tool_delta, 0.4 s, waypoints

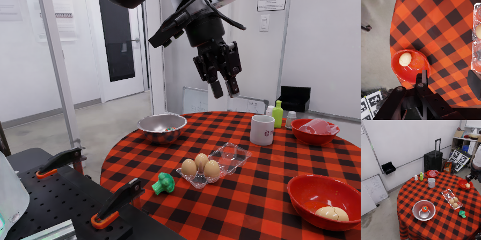R 96 131 495, 33 94 -13, -39 26 88, 58. Camera 416, -1 36 93, 100 3 0

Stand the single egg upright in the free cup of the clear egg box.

R432423672517487538501
